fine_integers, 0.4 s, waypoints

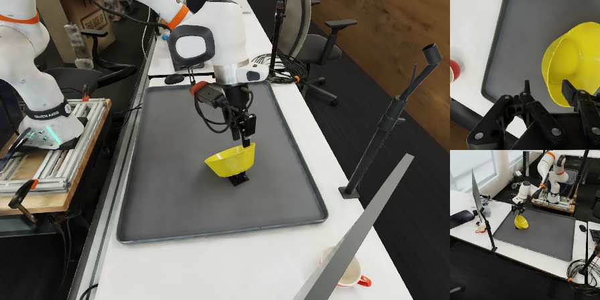R 646 -261 193, 13 -28 -95, -41 86 -30, 50. Camera 561 -776 674, 5 70 -71, 100 -8 0
64585,-26058,19257,-6707,29680,-4624,4988

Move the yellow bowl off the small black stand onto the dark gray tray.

64976,-26775,13148,-6825,29632,-4480,5043
